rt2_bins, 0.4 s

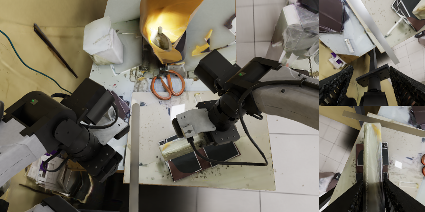R 212 -3 81, -17 43 -89, 92 38 0, 34. L 144 229 115, -2 1 -100, -57 -82 0, 79. Camera 5 -7 690, 43 16 -89, 6 -99 -15

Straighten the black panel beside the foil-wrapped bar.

0 128 128 128 128 128 128 255 127 128 128 127 129 128 38
